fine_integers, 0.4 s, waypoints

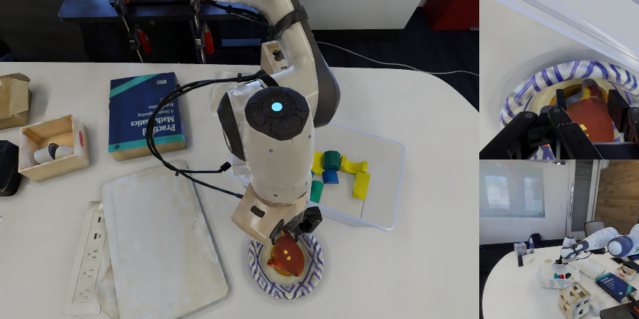R 768 295 41, 21 13 -97, -10 99 11, 43. Camera 868 215 598, -45 -2 -89, 0 100 -2
76791,29488,4051,-1347,29143,1712,4269

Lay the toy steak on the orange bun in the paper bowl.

76779,29731,3570,-1445,29203,1542,367
